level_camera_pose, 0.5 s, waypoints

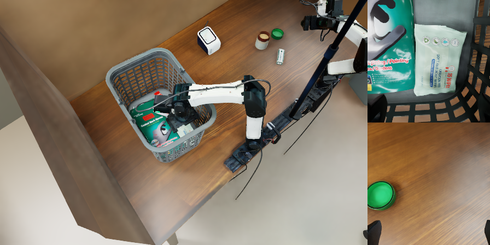R 646 1036 1117, -9 66 74, 99 0 12, 100. L -13 1051 541, 1 99 11, 85 -6 52, 80. Camera 1194, -1 89 46, 100 1 0
R662759529491566574599500512100 L497763385501599511585494552080

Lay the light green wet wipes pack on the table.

R661759529491566574599500512101 L501785383502600506584495554080
